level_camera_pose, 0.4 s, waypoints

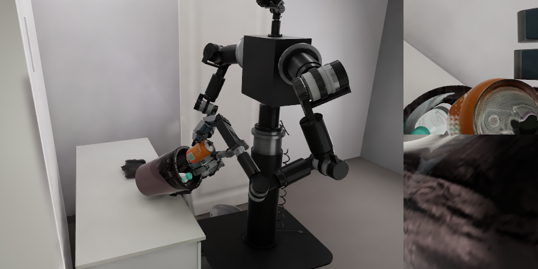R -29 713 1400, -81 55 -19, 32 70 63, 12, tips -113 -69 128, -102 -102 125, -66 -105 120, -45 -125 113. L 25 521 1267, -72 68 12, -67 -73 12, 48, tips -108 59 136, -121 128 132, -87 135 133, -63 153 126. Base. Camera 842, 0 34 94, 100 0 0
R493678600419555481532570563012t500500500i500500500m500500500r500500500 L506630567428568512433427512048t500500500i500500500m500500500r500500500 B500500500

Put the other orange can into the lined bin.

R492678600418555481532571563011t500501501r499499500 L493643576422561516440421508046
